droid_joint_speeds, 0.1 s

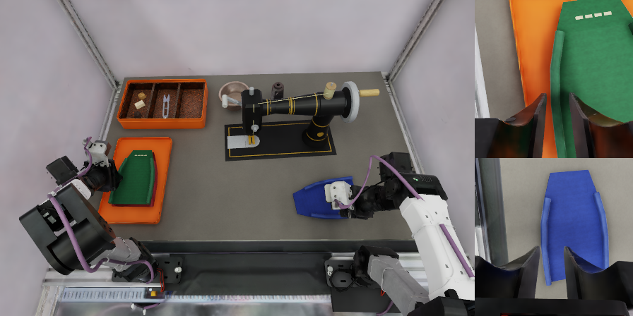R joints -5 54 42 -70 -36 -97, 161 -246 112, 15 59 -80, 98 1 19, 29. L joints 43 84 36 -5 37 37, 285 458 43, 75 -11 -65, -13 -99 1, 27. Camera -100 10 858, 49 4 -87, 2 -100 -4

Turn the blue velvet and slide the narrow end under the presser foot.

[0.00, 0.00, -0.07, 0.08, 0.00, 0.00, 0.70, -0.13, -0.36, 0.29, -0.68, -0.06, -0.04, 0.70]
